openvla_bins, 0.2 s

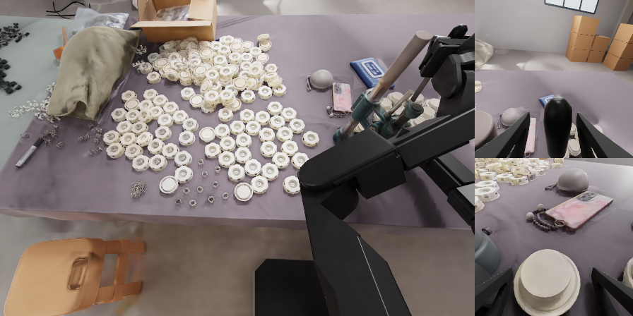R 508 -116 800, -54 -52 67, 81 -53 24, 86. L 465 -257 440, 30 -80 52, 95 17 -27, 51. Camera 699, -3 -44 -90

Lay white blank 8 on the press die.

130 130 132 128 128 128 223 128 128 128 128 128 128 132
